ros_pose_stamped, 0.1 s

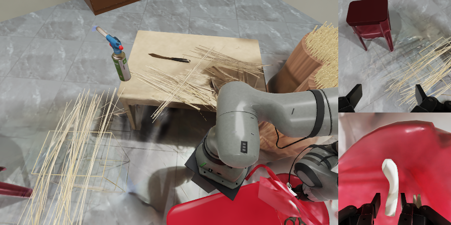R -428 -468 175, 1 -1 -100, -96 -27 -1, 37. L 347 368 801, 48 0 -88, 0 -100 0, 88. Camera 5 -2 1219, 31 -40 -86, -79 -61 0
right_pose: {position: {x: -0.4278, y: -0.4681, z: 0.1752}, orientation: {x: 0.797, y: -0.604, z: 0.005, w: 0.000}}
right_gripper: {position: 0.0372}
left_pose: {position: {x: 0.3471, y: 0.3682, z: 0.8008}, orientation: {x: 0.968, y: -0.001, z: 0.249, w: 0.000}}
left_gripper: {position: 0.0880}

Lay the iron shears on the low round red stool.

right_pose: {position: {x: -0.4287, y: -0.4665, z: 0.1753}, orientation: {x: 0.797, y: -0.604, z: 0.004, w: 0.000}}
right_gripper: {position: 0.0375}
